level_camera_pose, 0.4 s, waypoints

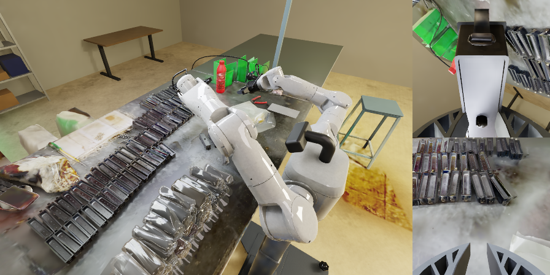R 202 576 1095, -63 57 52, 64 0 77, 15. L -24 473 950, 14 42 90, -79 60 -15, 28. Camera 819, 0 65 76, 100 0 0
R550644524437557552564500577015 L494618488514542590421560485028

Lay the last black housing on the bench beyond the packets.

R551644524437557552564500577016 L489667480500577564410528466000
